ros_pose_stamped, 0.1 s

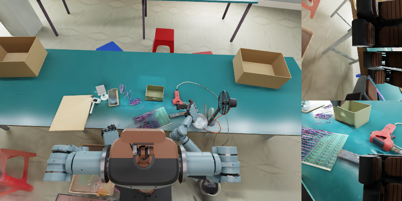R 468 -273 122, 31 75 -58, -46 65 61, 144, tips -79 -43 124, -125 -203 92, -100 -217 86, -14 -82 62, 5 -92 53. L 327 276 0, 38 43 -82, 68 47 56, 2, tips -71 89 92, -66 100 99, -40 98 89, -12 82 62, 8 92 54. Camera -156 -18 1219, 53 -1 -85, 0 -100 2
right_pose: {position: {x: 0.4685, y: -0.2728, z: 0.1220}, orientation: {x: -0.153, y: 0.876, z: 0.388, w: 0.242}}
right_gripper: {position: 0.1442}
right_thumb: {thumb_x: -0.0789, thumb_y: -0.0427, thumb_z: 0.1237}
right_index: {index_x: -0.1248, index_y: -0.2030, index_z: 0.0924}
right_middle: {middle_x: -0.1004, middle_y: -0.2167, middle_z: 0.0862}
right_ring: {ring_x: -0.0141, ring_y: -0.0815, ring_z: 0.0618}
right_little: {little_x: 0.0055, little_y: -0.0918, little_z: 0.0528}
left_pose: {position: {x: 0.3268, y: 0.2763, z: 0.0002}, orientation: {x: 0.426, y: 0.853, z: 0.292, w: 0.077}}
left_gripper: {position: 0.0016}
left_thumb: {thumb_x: -0.0709, thumb_y: 0.0891, thumb_z: 0.0921}
left_index: {index_x: -0.0664, index_y: 0.1001, index_z: 0.0992}
left_middle: {middle_x: -0.0402, middle_y: 0.0981, middle_z: 0.0893}
left_ring: {ring_x: -0.0120, ring_y: 0.0824, ring_z: 0.0618}
left_little: {little_x: 0.0083, little_y: 0.0921, little_z: 0.0537}

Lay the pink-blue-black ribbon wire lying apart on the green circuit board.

right_pose: {position: {x: 0.4717, y: -0.2744, z: 0.1257}, orientation: {x: -0.153, y: 0.876, z: 0.387, w: 0.243}}
right_gripper: {position: 0.1447}
right_thumb: {thumb_x: -0.0787, thumb_y: -0.0427, thumb_z: 0.1237}
right_index: {index_x: -0.1249, index_y: -0.2031, index_z: 0.0924}
right_middle: {middle_x: -0.1005, middle_y: -0.2170, middle_z: 0.0859}
right_ring: {ring_x: -0.0141, ring_y: -0.0815, ring_z: 0.0617}
right_little: {little_x: 0.0055, little_y: -0.0918, little_z: 0.0527}
left_pose: {position: {x: 0.3268, y: 0.2764, z: -0.0001}, orientation: {x: 0.426, y: 0.853, z: 0.292, w: 0.077}}
left_gripper: {position: 0.0000}
left_middle: {middle_x: -0.0381, middle_y: 0.0901, middle_z: 0.0800}
left_ring: {ring_x: -0.0120, ring_y: 0.0821, ring_z: 0.0611}
